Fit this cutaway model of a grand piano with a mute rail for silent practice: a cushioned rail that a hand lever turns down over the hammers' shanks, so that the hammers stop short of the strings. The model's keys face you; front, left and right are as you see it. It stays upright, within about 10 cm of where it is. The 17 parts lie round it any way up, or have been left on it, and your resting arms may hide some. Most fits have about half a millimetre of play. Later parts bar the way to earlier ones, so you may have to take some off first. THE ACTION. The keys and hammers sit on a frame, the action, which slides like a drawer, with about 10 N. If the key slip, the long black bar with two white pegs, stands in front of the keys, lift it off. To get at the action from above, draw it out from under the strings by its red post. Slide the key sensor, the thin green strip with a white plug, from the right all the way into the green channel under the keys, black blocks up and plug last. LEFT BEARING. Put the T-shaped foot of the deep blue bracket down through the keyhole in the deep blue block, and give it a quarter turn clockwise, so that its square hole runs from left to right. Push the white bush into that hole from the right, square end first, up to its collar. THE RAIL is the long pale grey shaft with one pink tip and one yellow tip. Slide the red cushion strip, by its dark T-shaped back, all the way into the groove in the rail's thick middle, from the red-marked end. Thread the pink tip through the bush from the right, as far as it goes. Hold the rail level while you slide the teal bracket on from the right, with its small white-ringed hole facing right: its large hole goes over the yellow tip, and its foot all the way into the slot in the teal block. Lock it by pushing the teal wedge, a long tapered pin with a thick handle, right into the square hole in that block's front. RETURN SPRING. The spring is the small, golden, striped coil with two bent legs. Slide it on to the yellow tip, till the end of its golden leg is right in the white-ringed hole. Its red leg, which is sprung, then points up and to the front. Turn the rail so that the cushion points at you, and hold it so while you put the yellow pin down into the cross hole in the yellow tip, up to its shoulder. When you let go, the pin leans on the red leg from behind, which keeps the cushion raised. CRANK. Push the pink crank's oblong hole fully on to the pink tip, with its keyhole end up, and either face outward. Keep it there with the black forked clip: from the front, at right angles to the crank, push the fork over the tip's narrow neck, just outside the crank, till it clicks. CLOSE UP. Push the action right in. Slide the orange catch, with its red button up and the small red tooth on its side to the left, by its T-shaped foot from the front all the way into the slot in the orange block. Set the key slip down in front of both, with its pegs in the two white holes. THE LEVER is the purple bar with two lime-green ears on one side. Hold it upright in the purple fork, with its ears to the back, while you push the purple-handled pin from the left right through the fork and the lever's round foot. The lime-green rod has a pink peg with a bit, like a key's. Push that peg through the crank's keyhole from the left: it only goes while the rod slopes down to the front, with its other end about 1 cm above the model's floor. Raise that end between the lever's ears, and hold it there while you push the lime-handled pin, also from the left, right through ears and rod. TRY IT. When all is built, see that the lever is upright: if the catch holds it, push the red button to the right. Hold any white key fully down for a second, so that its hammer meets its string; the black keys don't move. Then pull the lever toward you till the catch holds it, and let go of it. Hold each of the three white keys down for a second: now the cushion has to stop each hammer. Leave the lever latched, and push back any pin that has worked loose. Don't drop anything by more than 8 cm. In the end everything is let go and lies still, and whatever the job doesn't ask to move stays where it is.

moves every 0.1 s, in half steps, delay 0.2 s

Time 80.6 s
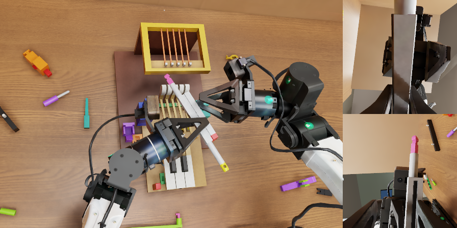C569 R549642300401514505514599500044 L553646290586489549482402509018

R481546490480494496500 L507494491502506500490
R481542488482494496500 L507494491502506500490
R481542488482494496500 L507494493502506500490
R481542486482492496500 L507494493502506500490
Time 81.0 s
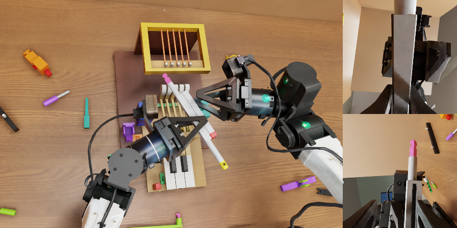C569 R548643301401514507514599498044 L553647290586489550482402509018

R484538484484492498500 L507492493504506498490
R484532482484492498500 L507492493504504498490
R486530480486490499500 L505492494
R486528478488490499500 L505494494
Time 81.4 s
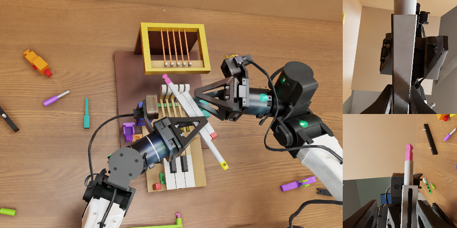C569 R548644302401515508515599496044 L553647290586489549482402510018

R488526479488490499500 L505494494
R488524479490490499500 L505494494
R488522479490490499500 L505494494
R488522479490492499500 L505494494
